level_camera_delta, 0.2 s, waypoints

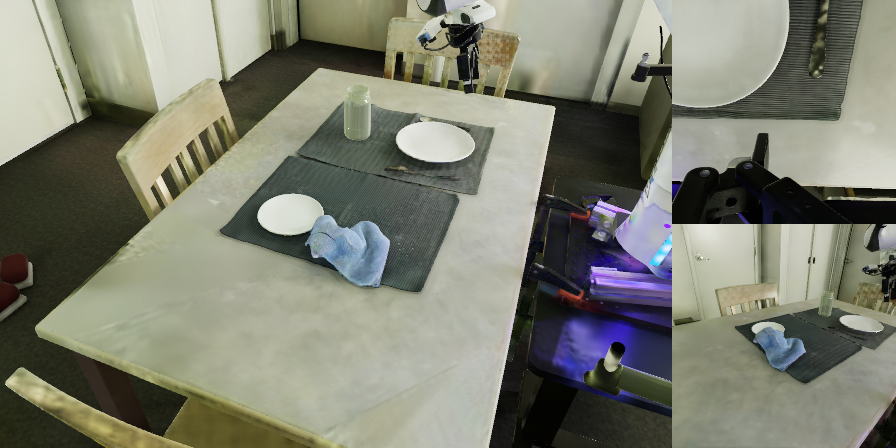R 347 575 1265, 26 96 -10, 36 0 93, 88. Camera 703, 0 63 78, 100 0 0

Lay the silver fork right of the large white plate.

done
